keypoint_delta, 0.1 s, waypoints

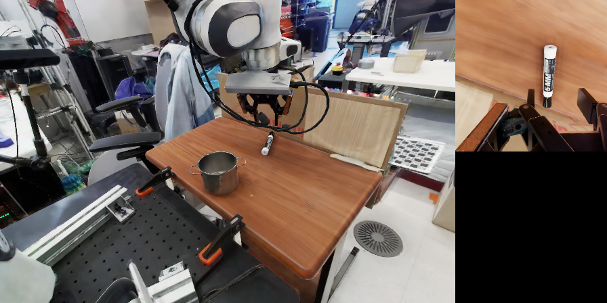R 81 279 578, 7 98 20, -94 0 34, 52. Camera 377, -6 54 84, 99 10 0

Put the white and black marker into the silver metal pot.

R500526502495502500504501498
